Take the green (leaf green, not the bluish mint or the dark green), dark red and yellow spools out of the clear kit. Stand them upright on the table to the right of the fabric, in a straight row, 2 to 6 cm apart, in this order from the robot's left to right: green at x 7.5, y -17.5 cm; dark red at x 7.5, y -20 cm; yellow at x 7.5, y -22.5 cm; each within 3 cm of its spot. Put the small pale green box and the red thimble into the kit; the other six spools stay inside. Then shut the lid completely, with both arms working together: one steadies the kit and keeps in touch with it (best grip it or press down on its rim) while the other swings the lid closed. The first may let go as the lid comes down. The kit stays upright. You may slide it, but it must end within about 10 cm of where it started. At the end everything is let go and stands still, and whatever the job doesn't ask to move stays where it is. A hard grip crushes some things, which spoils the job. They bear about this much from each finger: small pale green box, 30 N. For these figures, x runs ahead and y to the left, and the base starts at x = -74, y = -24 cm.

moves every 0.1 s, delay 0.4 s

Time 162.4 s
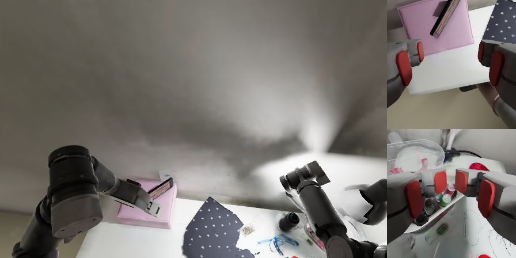C546 R649710294568569474484479403016e583613267 L457666314507598521593501463105e422611268 E500547

hold
hold
hold
hold
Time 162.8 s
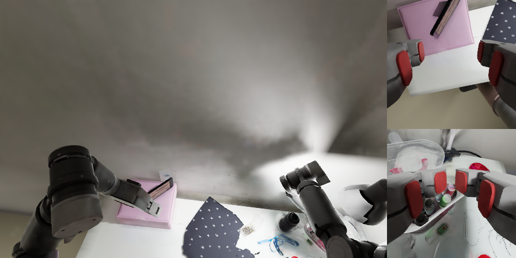C546 R649710294568569474484479403016e583613267 L457666314507598521593501463105e422611268 E500547

hold
hold
hold
hold
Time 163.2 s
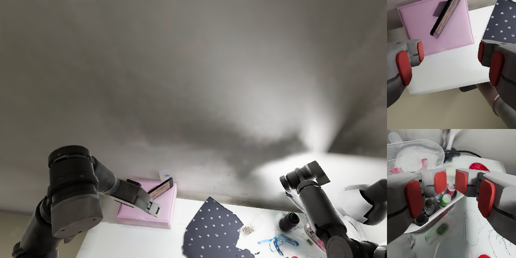C546 R649710294568569474484479403016e583613267 L457666314507598521593501463106e422611268 E500547

hold
R500499500
hold
R500498500
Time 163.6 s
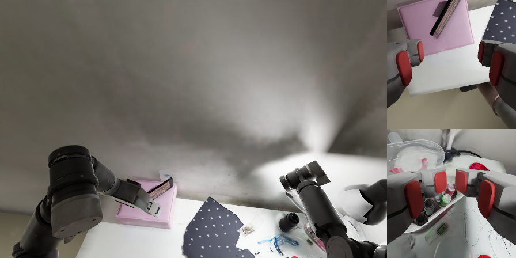C546 R649710294568569474484479403016e583613267 L457666314507598521593501463105e422611268 E500547

R500497500
R500498500
R500498500
R500497500
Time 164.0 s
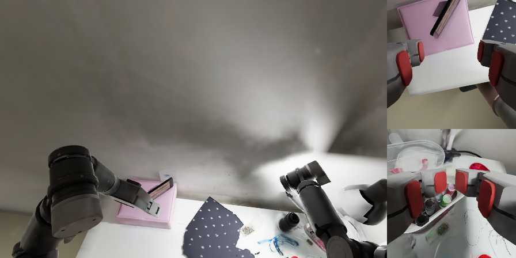C546 R650709295568569474484480403016e583613267 L457666314507598521593501463104e422611268 E500547

R499498500
hold
hold
hold
